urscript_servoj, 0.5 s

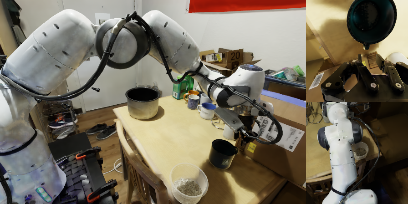R joints -14 49 -9 -77 9 139 -5, 747 -286 120, 22 -8 -97, 36 93 0, 41. Camera 123 -473 573, 51 72 -47, 82 -57 3
servoj([-0.2504, 0.8636, -0.1544, -1.3380, 0.1624, 2.4282, -0.0911])
rq_move(138)

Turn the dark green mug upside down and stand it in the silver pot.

servoj([-0.2656, 1.0025, -0.1320, -1.2830, 0.1768, 2.5384, -0.1063])
rq_move(140)
